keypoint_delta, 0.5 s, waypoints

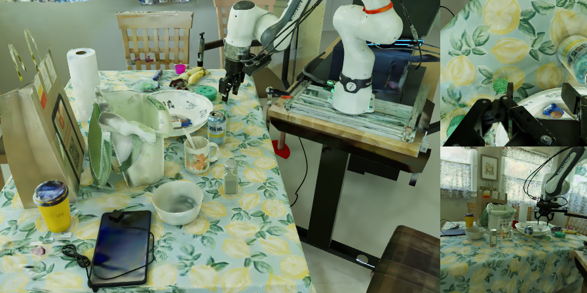R 40 680 1373, -11 99 10, -57 2 -82, 64. Camera 830, 0 55 84, 100 -1 0

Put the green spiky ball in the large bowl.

R547551606377483489475479459
